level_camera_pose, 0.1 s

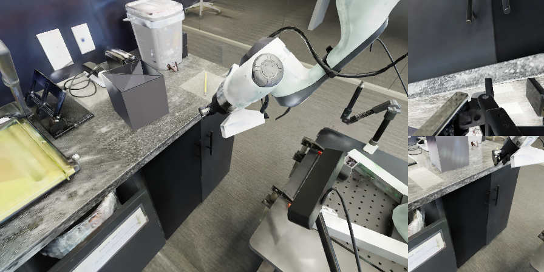R 22 491 585, -31 78 54, -87 -1 -49, 37. Camera 909, 0 72 69, 100 0 0
R505623396469578554413499451037

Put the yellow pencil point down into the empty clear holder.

R511617402479581554406499465036
